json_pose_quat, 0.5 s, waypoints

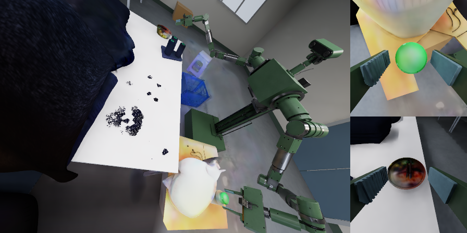R 810 -716 160, 82 -1 -57, 0 -100 0, 69. L 395 707 -3, 42 -20 -88, -43 -90 0, 72. Base. Camera 939 652 495, -35 -55 -76, -90 -4 44
{"right": {"position": [0.810, -0.716, 0.160], "rotation": [0.003, 0.886, -0.001, 0.464], "gripper": 0.069}, "left": {"position": [0.395, 0.707, -0.003], "rotation": [0.051, 0.946, -0.215, 0.235], "gripper": 0.072}, "base": [0.000, 0.000, 0.000]}

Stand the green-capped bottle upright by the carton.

{"right": {"gripper": 0.068}, "left": {"position": [0.400, 0.703, -0.015], "rotation": [0.053, 0.947, -0.216, 0.234], "gripper": 0.066}}
